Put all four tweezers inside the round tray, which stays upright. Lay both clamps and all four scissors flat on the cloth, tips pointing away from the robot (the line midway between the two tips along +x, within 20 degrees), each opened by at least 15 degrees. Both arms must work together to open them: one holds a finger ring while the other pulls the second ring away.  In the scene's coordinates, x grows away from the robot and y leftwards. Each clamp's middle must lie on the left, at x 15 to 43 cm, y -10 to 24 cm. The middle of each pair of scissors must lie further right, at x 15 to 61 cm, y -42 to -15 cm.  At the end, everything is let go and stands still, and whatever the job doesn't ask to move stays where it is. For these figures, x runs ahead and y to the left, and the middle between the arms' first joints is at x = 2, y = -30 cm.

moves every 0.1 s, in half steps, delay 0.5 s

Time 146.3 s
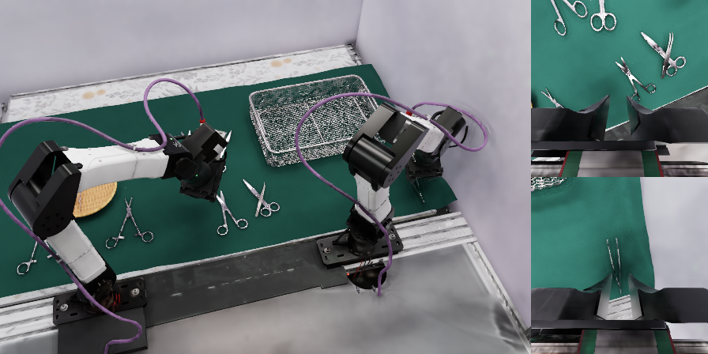C551 R605745445512588546599487500032 L471733424516586548596498472035

R490530481490502502500 L530504502492496509500
R490526484490502502500 L521504497491498511500
R494516489 L526502501492498509500
R498506496 L521504500492498509500
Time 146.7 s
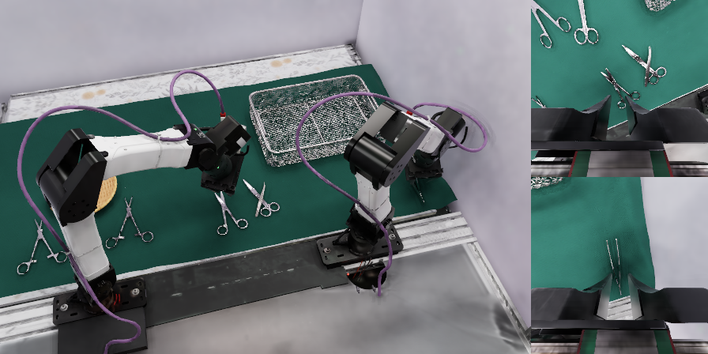C551 R606745446512588546599487500032 L483732427516587547596497472030

R498506496 L512506495492498509500
R498506496 L504506493492498509500
R497506497 L498506490492498509500
R497508497 L498506490492498509500
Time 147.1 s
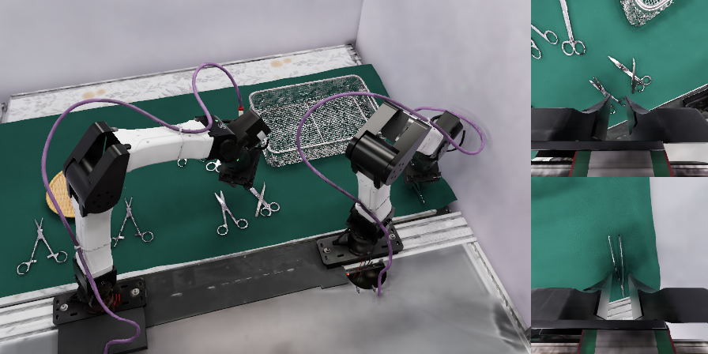C551 R605748444511590543599488500032 L492732430516588545596497472029

R497506497 L498506490492498509500
R498506496 L502506491493500508500
R498508496 L501508490493500508500
R498506496 L498508490493500508500
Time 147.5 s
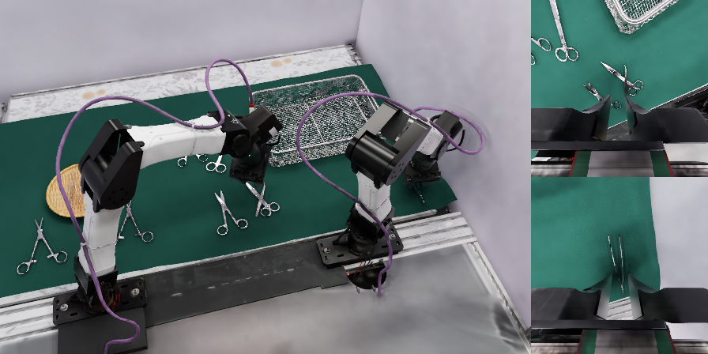C551 R605748444512590543599487500032 L497731432516588544596497472029

R497506497 L492508488493500508500
R497506497 L489506488493498508500
R498506496 L486506485493500508500
R498506496 L488506487493500508500
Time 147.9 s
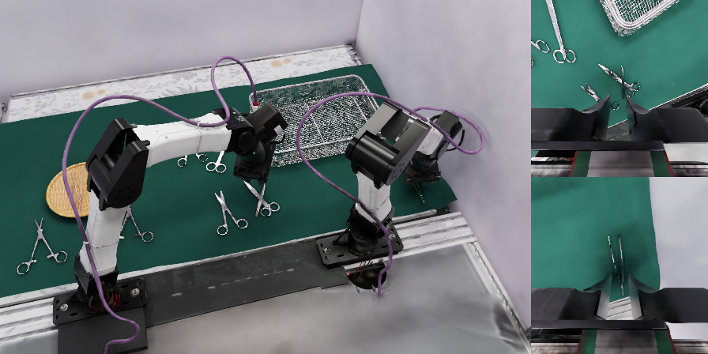C551 R605748444512590543599487500032 L499731433515589544596497473029

R498506496 L488506487495500506500
R498506496 L488508487495500506500
R497508497499500502467 L489506488495500506500
R497508497499500502467 L489506491496500505500
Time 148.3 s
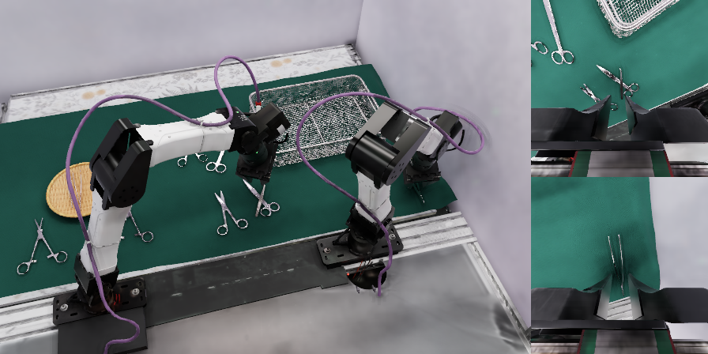C551 R605748444512590543599487500032 L500731433515589543596497473029

R498506496499500502480 L492504493
R497504497499500502493 L497502497
R497504497499500502493
R497504497499500502493
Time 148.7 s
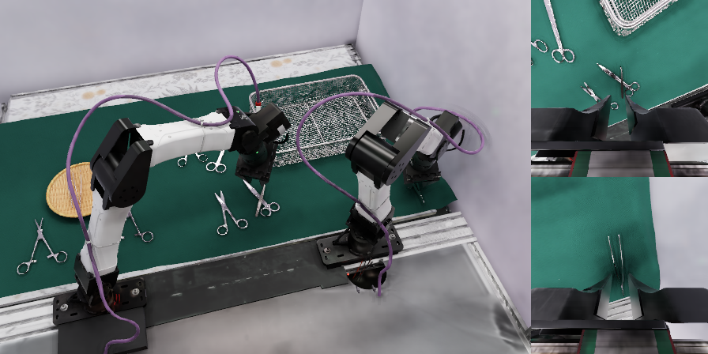C551 R605748444512590543599487500026 L500732433514589542596498473029

R497504497
R497504497
R497504497
R497504497
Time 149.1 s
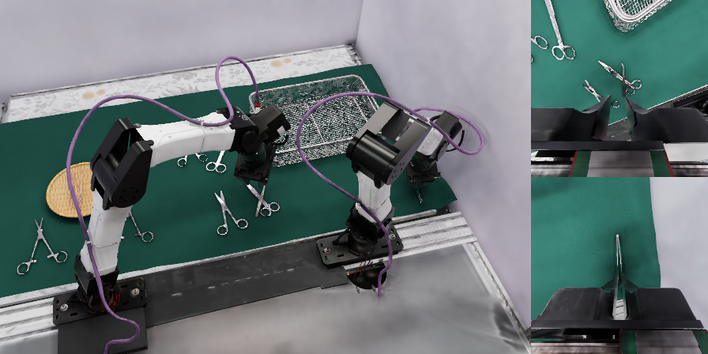C551 R605749444512590542599487499007 L499732432512590541596499473029

R494482498 L506516502500498500500
R492460501 L513530503500496500500
R472438502 L519550506500492500493
R455416506502498501493 L523564507500492500493
R451404513 L523562510501492498495
R441410509 L518554510503494497500
R431424500502502501493 L511546509504494498500
R425436495 L506540508
R420444491499502504493 L505534507
R419448492499504504493 L502532507
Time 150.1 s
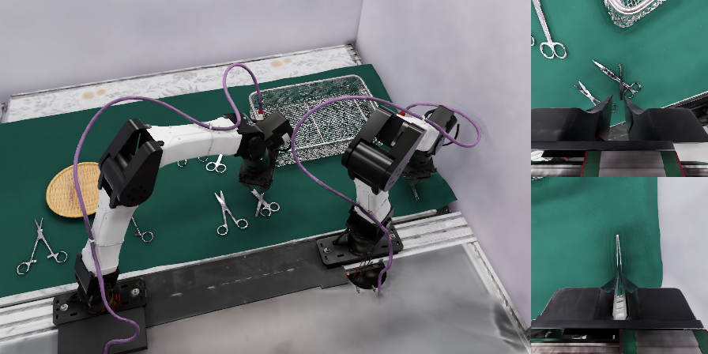C551 R600744444510590541599488502007 L501739431510591539597500475023

R420452491500504506493 L499528507
R419456492500504506493 L499524507
R419456492502506504493 L496522507
R423458494502506504493 L496520507
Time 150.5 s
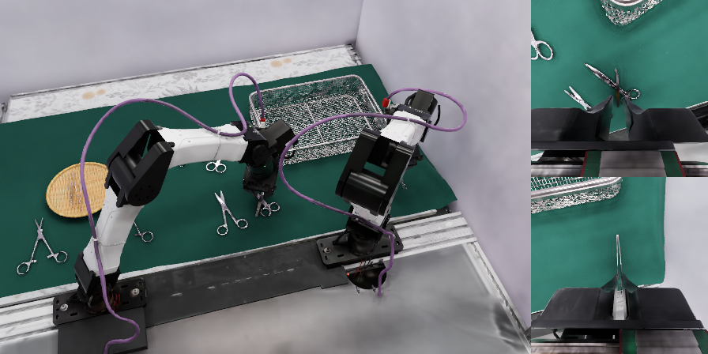C551 R589735446509590543599487506007 L503745432510591539597499477023

R451464495503508503493 L495516506
R463464497506512502493 L495514506
R469466499506512502493 L495514506
R465462501507508501493 L493512505
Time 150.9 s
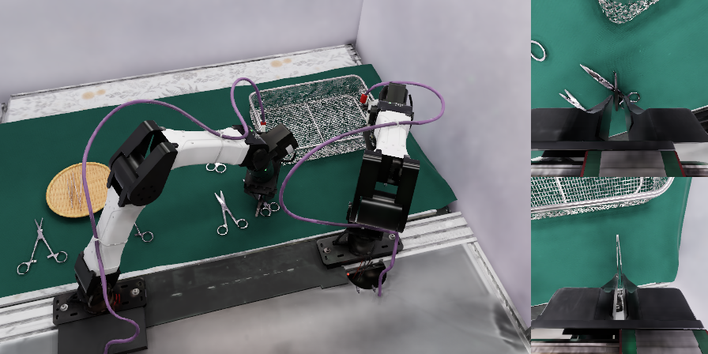C551 R575732445504591541599490512007 L503747432511591539597498477023

R468462503507506501493 L493512505
R478464504507506501493 L495510503
R483466504507508501493 L496506505
R489468504507506501493 L499502504
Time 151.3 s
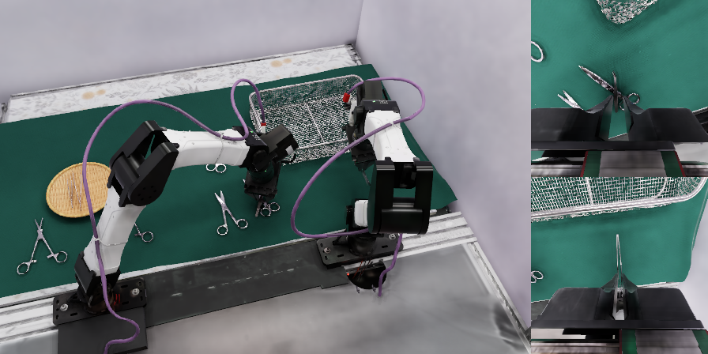C551 R565731444502592539599492513007 L504748432511591540597498477023

R490470505506506500493
R489470506506504500493
R486468507506504500493
R486470507506504500493
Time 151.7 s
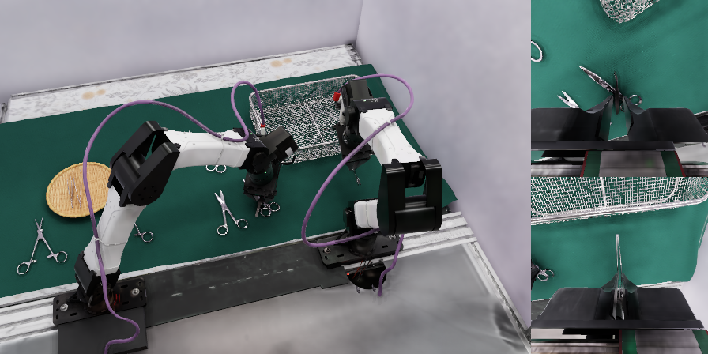C551 R559729444501592539599493514007 L503749432510591540597499478023

R495472506506504500493
R500474506507504498493
R505474507507504498493
R505474507507504498493
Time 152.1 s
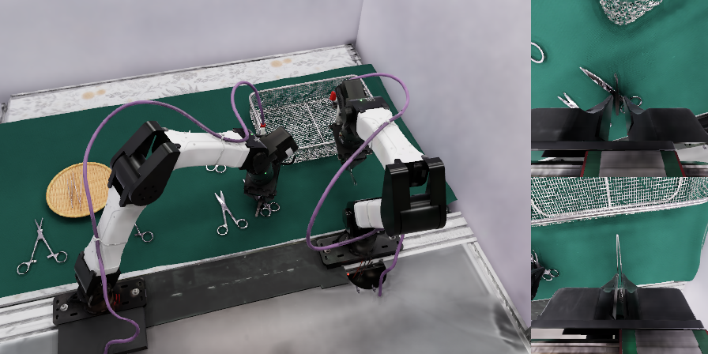C551 R556729444500592539599494513007 L503750433510590541598499478023

R503474505506504500493
R503474505506502500493
R503476505506502500493
R503482503
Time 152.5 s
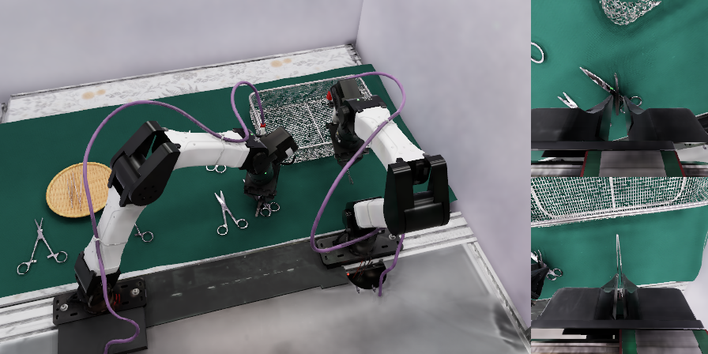C551 R555728444500592539599494513007 L503750433510590541598499478023

R503492500
R501496498
hold
hold
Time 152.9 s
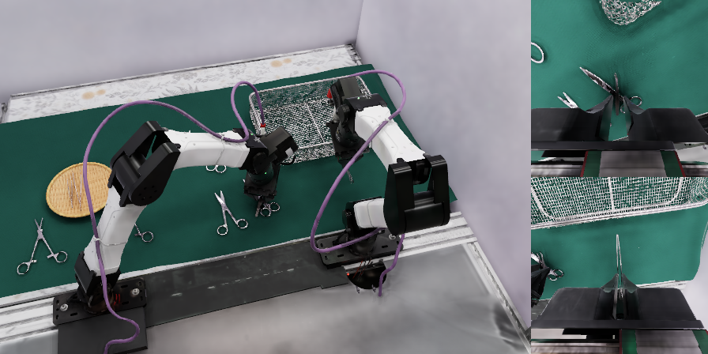C551 R555727444501591540599494512007 L503750433510590541598499478023

hold
hold
L498500499500500500478
L498500499500500500478
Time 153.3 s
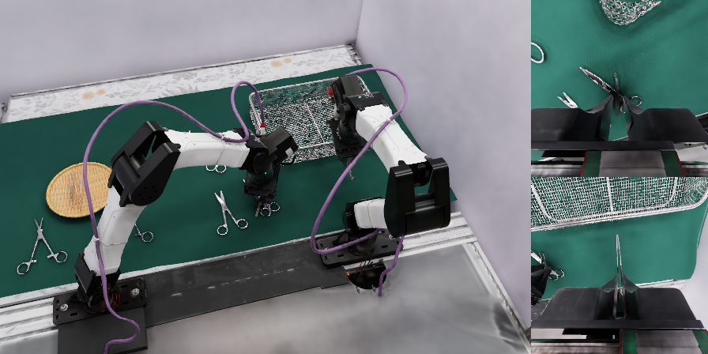C551 R555725444501591542599493512007 L503750433510590541598499478023

L498500499500500500487
L498502499499500502494
L498502499499502502494
L498500499500500500494
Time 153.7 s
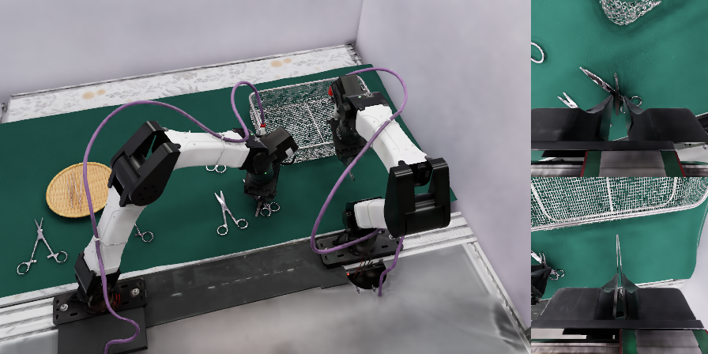C551 R555725444501591542599493511007 L503750433510590541598499478018

L503480503501500496494
L509458505505500491494
L498432511510498485494
L485406517514496481494
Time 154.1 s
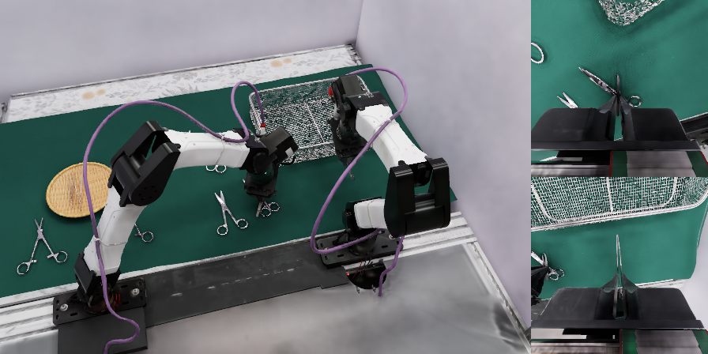C551 R555725444501591542599493511007 L503750433510590542598499478007

L483398520514496478494
L466404526514492481494
L445428529510488485494
L422454522505486491494
L415462521504486493494
L419456522506488490494
L425452522509490489494
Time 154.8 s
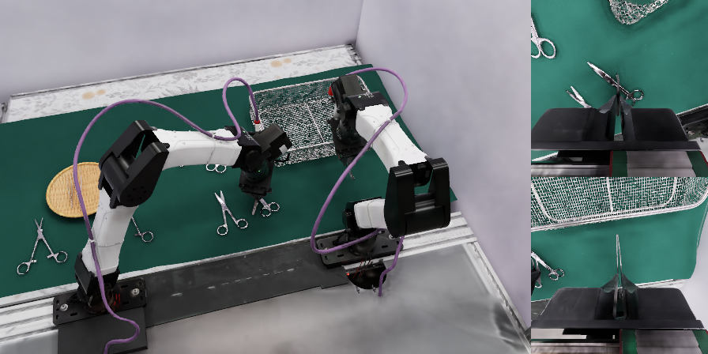C551 R555725444501591542599493511007 L500743432513589544598496479007

R497488500 L426452523509492489494
R494474500 L428454524509492489494
R490462499 L426458523508492491494
R465470491 L425460522508492491494
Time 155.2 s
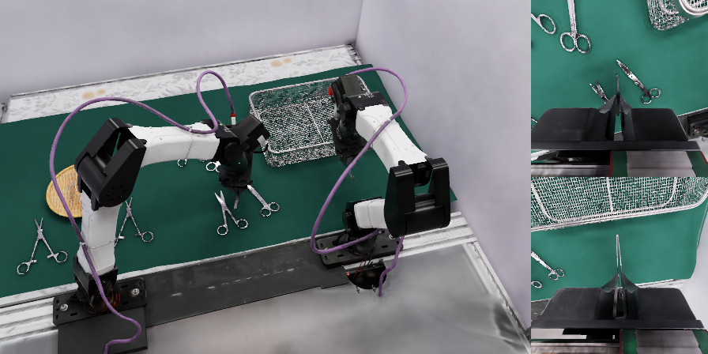C551 R555725444501591542599493511007 L486741434508590544599497488007

R444486482493498496493 L423460521508492491494
R429498478490498496493 L423462521507494492494
R426506478490504496493 L421464521508494494494
R428510485493508496493 L422466519507494495494
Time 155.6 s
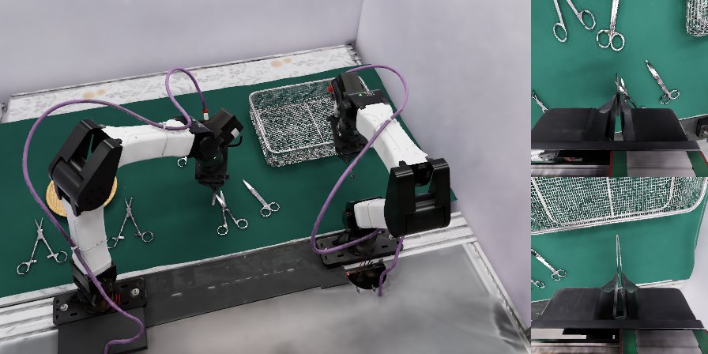C551 R554722446501590544599494511007 L472739435504590544600498496007

R426514488495510496493 L420468515507494495494
R453514490497510495493 L448470513507500495494
R453514493500510497493 L445472511507500495494
R446512495503510497493 L440472511505500497494
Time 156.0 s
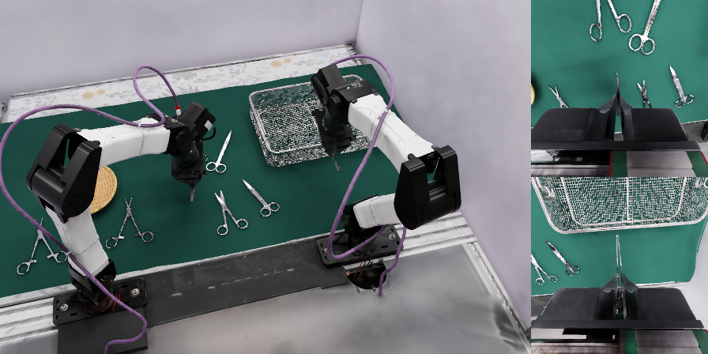C551 R544718445497590544598495518007 L458737437501590544600497504007

R428512498503506497493 L424474511504496495494
R442510499503506497493 L440472514505496497494
R444510504504508498493 L443472511505498497494
R441508504504508498493 L440474508504500498494
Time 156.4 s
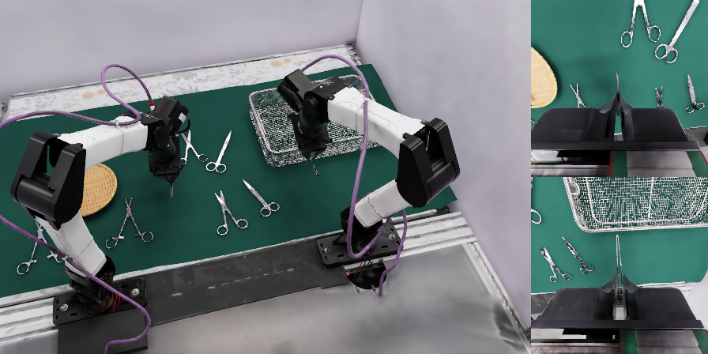C551 R531720443497591541598495519007 L445735439497590544599498511007

R422510501 L424474508504498498494
R441512501 L437474508
R443514501503504497493 L440474508504498498494
R443512501 L440476508504500498494
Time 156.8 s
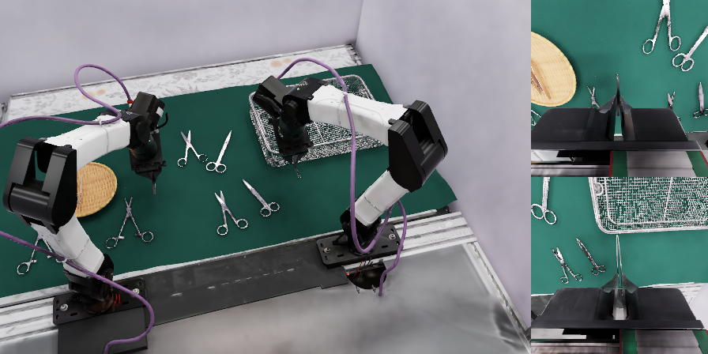C551 R520721442497591540598494519007 L433734440494590543598498517007

R426512499503502497493 L425474509504498498494
R445512496 L440472511507498498494
R449514498502500494493 L441472512506498500494
R445512499504502495493 L440472517507496498494
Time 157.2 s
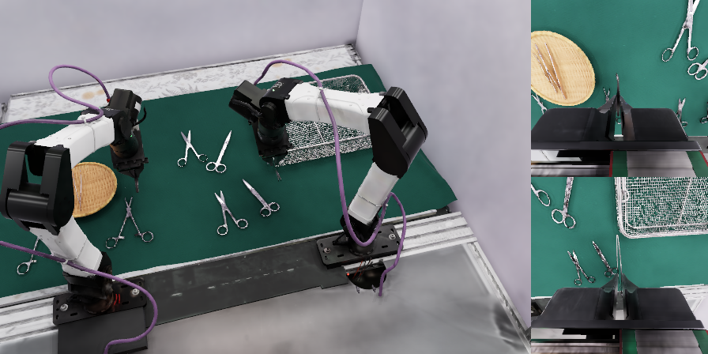C551 R509722442497591541598495519007 L422733441491590542597499523007

R428514498504500495493 L426472520506492500494
R450516496501500493493 L438470522508492499494
R453518496501500493493 L447488528508498499494
R449514498502502491493 L454506528508504499494
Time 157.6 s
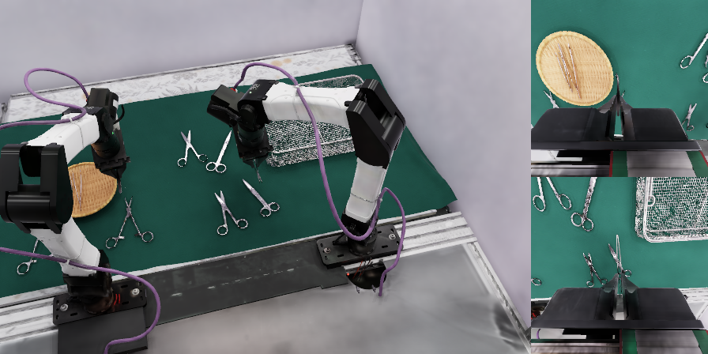C551 R497724442496591541598496520007 L411734440489591539596500529007

R432514496502500491493 L447522530508506499494
R456518493501500490493 L454516531511504499494
R463522491501500487493 L475520529513506501494
R464518492501500487493 L492520527513508501494
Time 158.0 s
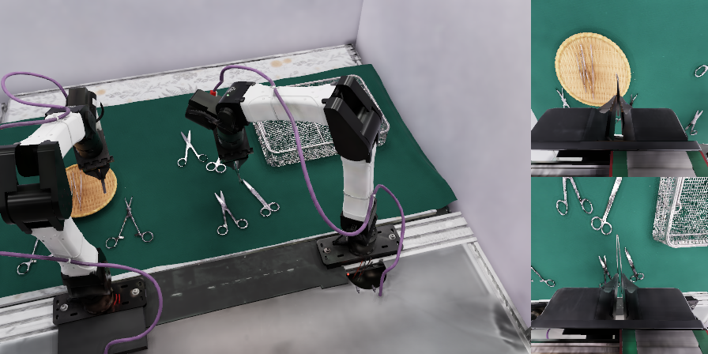C551 R485725441494591541598497521007 L401734440486592536594500535007

R439516494502500489493 L497528527514508499494
R460518491502498489493 L497518527511508499494
R465526491501498487493 L497510527513508498494
R468528494500498484493 L498502530514506499494
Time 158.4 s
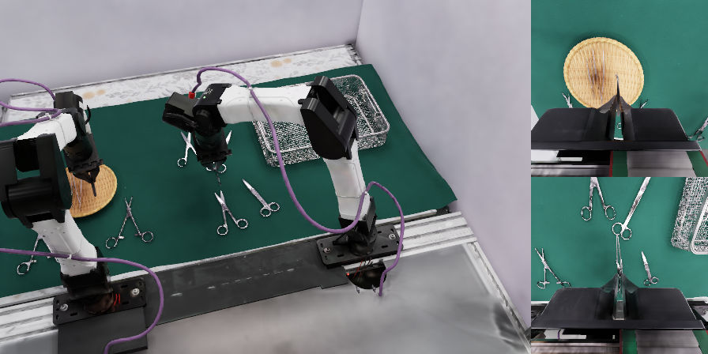C551 R473726441492591541597499522007 L394738440485593535593501537007

R445526496501498487493 L499502528514506499494
R463526494501498487493 L497500524511504499494
R481548488500498484493 L497498524511504499494
R495560490502500483493 L497496524511504499494
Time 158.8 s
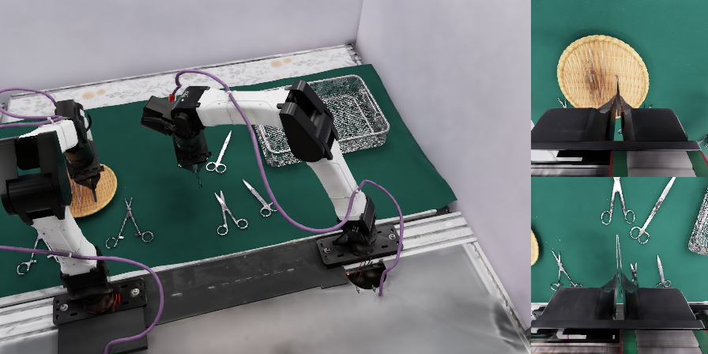C551 R461728440490590542597500524007 L393744440486593534593501536007

R486562495502502486493 L499498523511504499494
R486560498502502489493 L498498520508504499494
R496556499502502489493 L498496520508506499494
R506546500502500491493 L498492520508504499494
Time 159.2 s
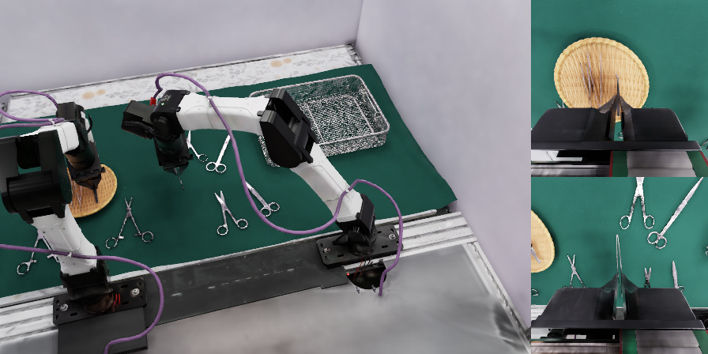C551 R450730440489590541597500525007 L393745440486592536594501535007

R506538502504500493493 L498490520510504498494
R507538501504500493493 L498490520510504498494
R514542499502500491493 L498490520510504498494
R520546499502500489493 L498490520508504499494
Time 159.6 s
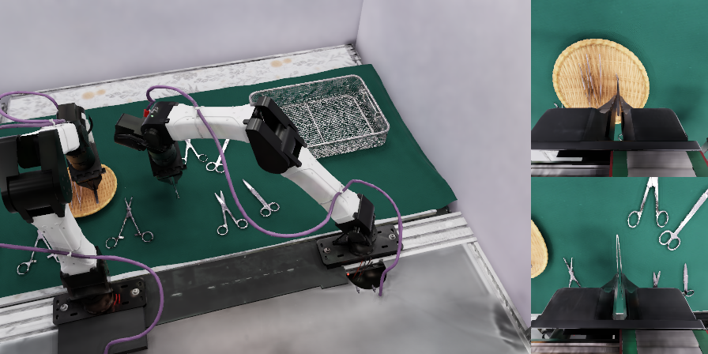C551 R446739439492591541597497525007 L393746441486592536594500535007

R524548497502500489493 L498492514507504501494
R523544499502500489493 L498492511
R523542499502500489493 L499494507
R521538497502500489493 L499494504
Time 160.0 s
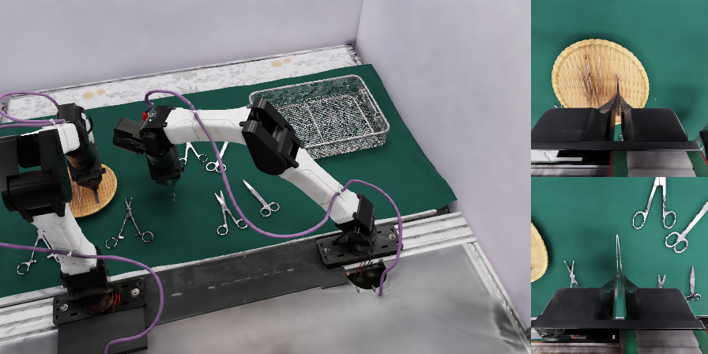C551 R444741440491591541597499525007 L393746441486592537594500535007

R521536497502500489493 L499496502500498500514
R524536497502500486493 L499496502500498500510
R527534497502500486493 L499496502500498500509
R527532497502500486493 L499494502
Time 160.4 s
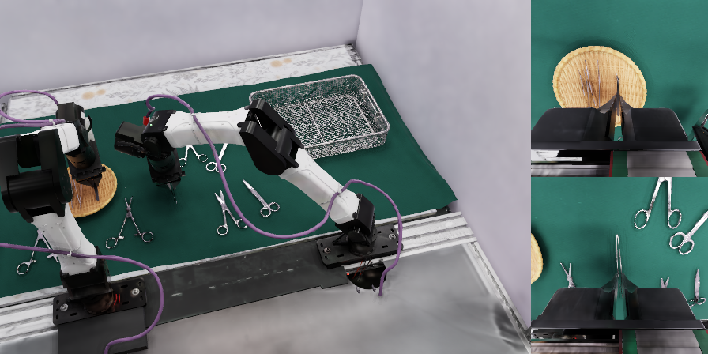C551 R444744440490591541597499525007 L393746443487591540594499533007

R527528497502500486493 L499496502
R527528497502500486493 L499496502
R524524497501500487520 L499496502
R520518496501500490520 L499496502
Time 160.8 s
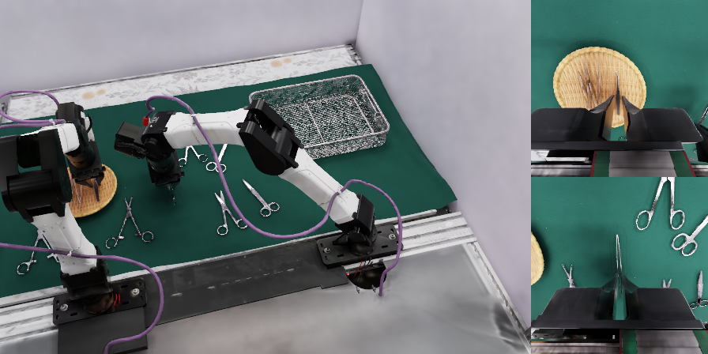C551 R443745440490591541597500525007 L393746443487591540595499533017

R514508499501500493518 L499496502
R510500498
R506498500
R504498498
